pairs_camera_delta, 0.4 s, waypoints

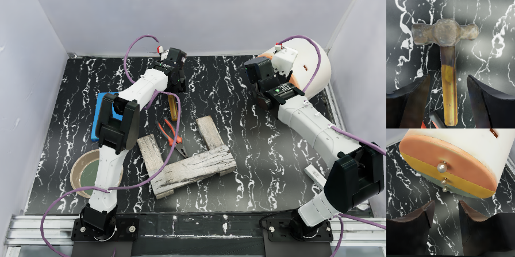R 253 -141 906, 44 -45 78, 88 41 -25, 39. L -89 -154 1112, -10 -12 99, 99 -11 8, 57. Camera 944, 0 -50 -86

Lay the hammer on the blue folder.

R: position x=+0 y=+0 z=+0 rotation rx=+0.1 ry=-0.1 rz=+0.0 grip=+1 | L: position x=-4 y=+2 z=+48 rotation rx=-0.6 ry=-0.8 rz=-1.1 grip=-1
